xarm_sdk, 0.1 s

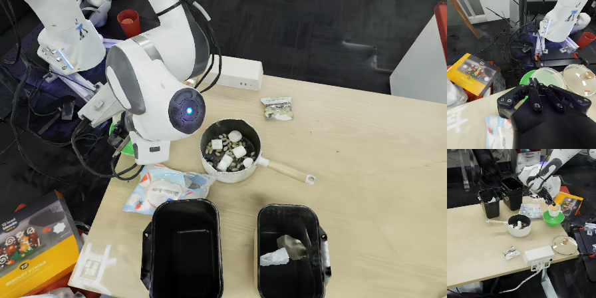R 333 -218 147, -69 7 -72, 10 99 0, 8. Camera 728 -449 765, -20 41 -89, 90 43 0
arm.set_servo_cartesian([332.7, -217.7, 146.6, 179.7, -44.1, 174.3])
arm.set_gripper_position(73)

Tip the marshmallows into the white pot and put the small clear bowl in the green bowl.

arm.set_servo_cartesian([332.5, -217.4, 144.3, 179.9, -44.0, 174.2])
arm.set_gripper_position(0)
